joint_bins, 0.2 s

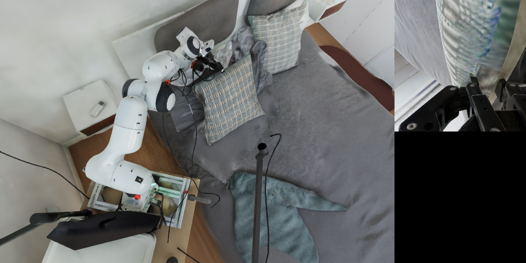R joints -5 61 -10 -59 -45 114 49, 738 -313 370, -9 -75 -65, 55 51 -66, 25. Camera -40 -313 1373, 34 7 -94, 20 -98 0

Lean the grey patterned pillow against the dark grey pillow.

128 130 128 130 128 128 128 0
